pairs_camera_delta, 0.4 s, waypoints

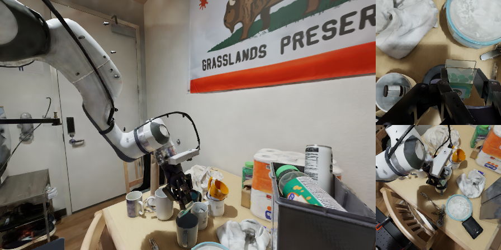R -5 293 562, 41 89 -19, -63 13 -76, 39. Camera 534, 0 -99 -12

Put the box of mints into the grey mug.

position x=+3 y=+14 z=+22 rotation rx=-1.2 ry=-3.6 rz=+1.2 grip=-39
